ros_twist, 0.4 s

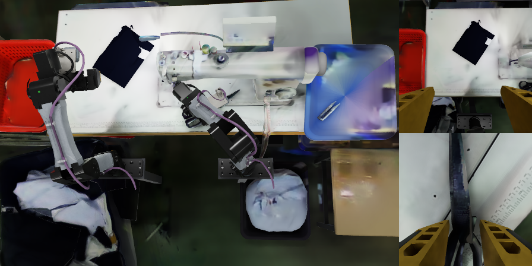R 220 -110 340, 16 -21 -97, -84 -54 -2, 41. L 274 294 625, 48 1 -88, 2 -100 -1, 93. Camera -122 -200 1679, 19 9 -98, 1 -100 -9

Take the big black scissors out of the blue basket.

right_twist: {linear: {x: 0.001, y: -0.001, z: -0.007}, angular: {x: 0.00, y: 0.00, z: 0.00}}
right_gripper: {position: 0.062}
left_twist: {linear: {x: 0.000, y: 0.000, z: 0.000}, angular: {x: 0.00, y: 0.00, z: 0.00}}
left_gripper: {position: 0.093}
